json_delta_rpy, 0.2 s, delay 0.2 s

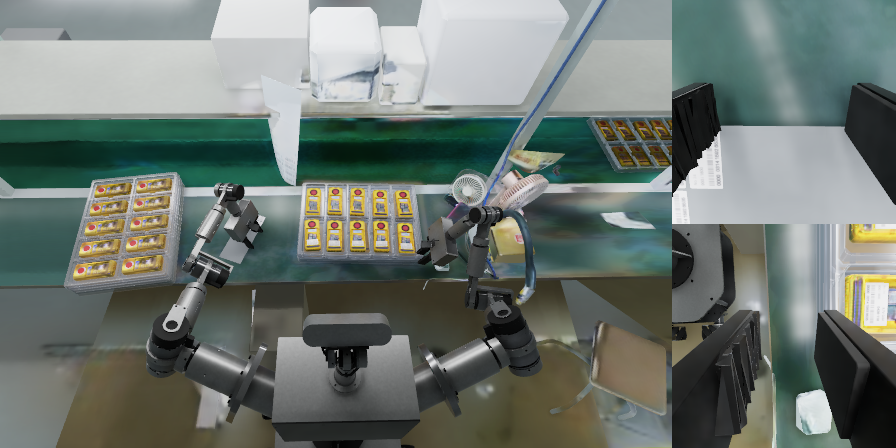R 406 -307 153, 1 35 -94, 100 -4 0, 30. L 561 336 33, -9 -23 -97, -94 35 0, 71. Camera -180 31 1315, 53 -2 -85, -2 -100 1

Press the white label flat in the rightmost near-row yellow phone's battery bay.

{"left": {"position": {"x": -11.1, "y": -1.5, "z": 29.5}, "rotation": {"roll": -0.6, "pitch": 0.2, "yaw": 0.0}, "grip": 1.00}}
